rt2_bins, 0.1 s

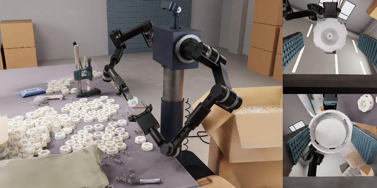R 346 179 230, -15 93 -34, -37 -38 -85, 60. L 342 210 218, 14 -93 34, 92 -1 -39, 83. Camera 868 1736 873, -33 -88 -34, -94 35 0

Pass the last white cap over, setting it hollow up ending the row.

0 127 128 128 128 128 128 111 128 127 129 127 128 127 0
